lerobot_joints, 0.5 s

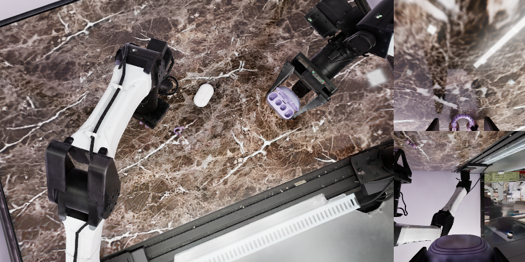R joints 27 93 64 -52 -70 101, 213 -135 193, -32 89 -34, -94 -33 3, 65. L joints -39 142 119 -83 -5 14, 331 154 16, -16 23 -96, -80 -60 -1, 45. Camera 126 91 766, 17 -7 -98, -37 -93 0
{"right_j1.pos": 27.4, "right_j2.pos": 93.0, "right_j3.pos": 64.0, "right_j4.pos": -52.0, "right_j5.pos": -69.6, "right_j6.pos": 100.9, "right_grip.pos": 68, "left_j1.pos": -38.7, "left_j2.pos": 141.6, "left_j3.pos": 118.9, "left_j4.pos": -82.7, "left_j5.pos": -5.0, "left_j6.pos": 13.8, "left_grip.pos": 47}

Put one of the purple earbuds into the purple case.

{"right_j1.pos": 27.4, "right_j2.pos": 93.0, "right_j3.pos": 64.0, "right_j4.pos": -52.0, "right_j5.pos": -69.6, "right_j6.pos": 100.9, "right_grip.pos": 63, "left_j1.pos": -38.7, "left_j2.pos": 141.6, "left_j3.pos": 118.5, "left_j4.pos": -82.6, "left_j5.pos": -4.7, "left_j6.pos": 13.8, "left_grip.pos": 41}
